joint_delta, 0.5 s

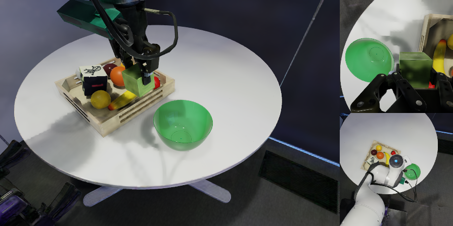R joints -23 16 6 -126 -5 145 -4, 542 -162 176, 2 -4 -100, 14 99 -3, 54. Camera 246 -438 444, 60 38 -70, 54 -84 1

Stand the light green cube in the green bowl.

R424629466655537459436460
